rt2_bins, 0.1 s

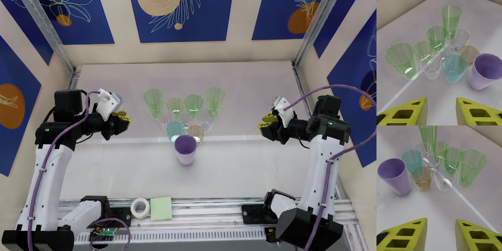R 228 -253 274, 53 67 -53, 78 -62 0, 25. L 254 187 289, 52 -65 -55, -78 -62 1, 24. Camera -177 -15 948, 51 0 -86, -2 -100 -2

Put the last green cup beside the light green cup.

0 128 128 128 128 128 128 187 128 128 128 128 128 128 186
